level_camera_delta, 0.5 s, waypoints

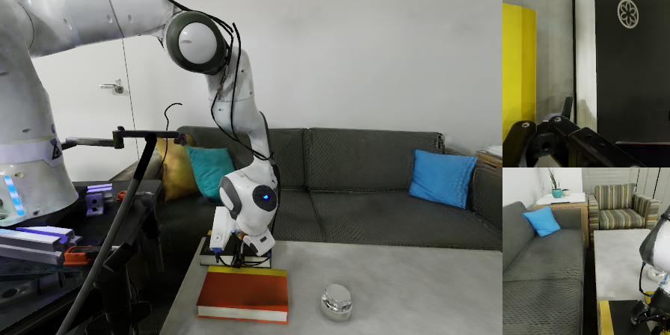R -55 576 806, -27 82 50, 8 -50 86, 89. Camera 617, 0 32 95, 100 0 0

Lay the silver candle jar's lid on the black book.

R551435451500500500499
